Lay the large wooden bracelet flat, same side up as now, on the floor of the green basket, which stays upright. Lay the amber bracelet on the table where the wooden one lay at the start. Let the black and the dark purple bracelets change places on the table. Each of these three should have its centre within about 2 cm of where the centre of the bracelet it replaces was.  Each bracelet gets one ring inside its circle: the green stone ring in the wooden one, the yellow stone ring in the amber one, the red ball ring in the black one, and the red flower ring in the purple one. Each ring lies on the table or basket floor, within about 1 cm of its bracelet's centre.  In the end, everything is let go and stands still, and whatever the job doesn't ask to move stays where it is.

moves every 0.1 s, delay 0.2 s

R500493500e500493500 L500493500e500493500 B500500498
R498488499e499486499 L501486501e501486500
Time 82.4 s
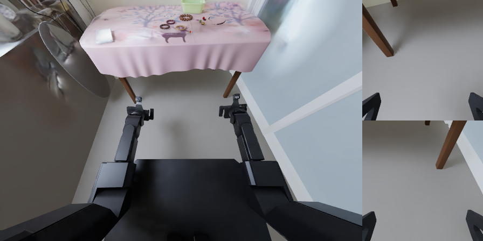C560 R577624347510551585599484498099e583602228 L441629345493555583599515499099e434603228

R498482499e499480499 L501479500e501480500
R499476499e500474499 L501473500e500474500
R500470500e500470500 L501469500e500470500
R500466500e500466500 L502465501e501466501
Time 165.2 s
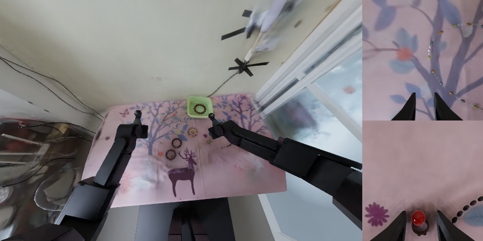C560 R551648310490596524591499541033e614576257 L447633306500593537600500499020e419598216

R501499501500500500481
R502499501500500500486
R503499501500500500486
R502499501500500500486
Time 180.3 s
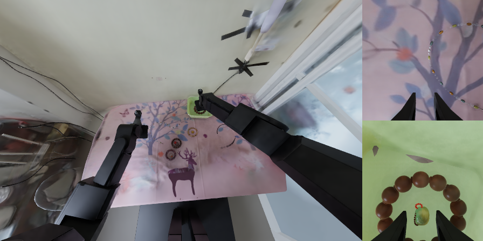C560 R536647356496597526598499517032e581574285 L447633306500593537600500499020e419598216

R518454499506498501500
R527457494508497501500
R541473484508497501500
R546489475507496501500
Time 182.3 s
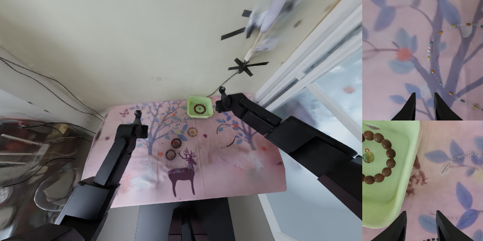C560 R562630344492593537598499522032e612571266 L447633306500593537600500499020e419598216

hold
hold
hold
hold
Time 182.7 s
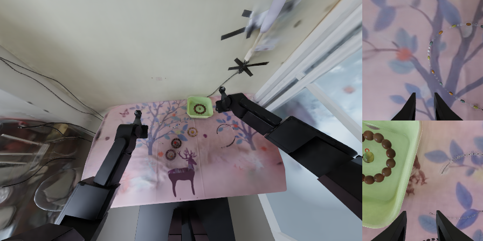C560 R562630344492593537598499522032e612571266 L447633306500593537600500499020e419598216

hold
hold
hold
hold
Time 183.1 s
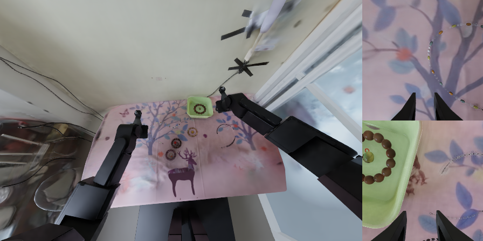C560 R562630344492593537598499522032e612571266 L447633306500593537600500499020e419598216

done
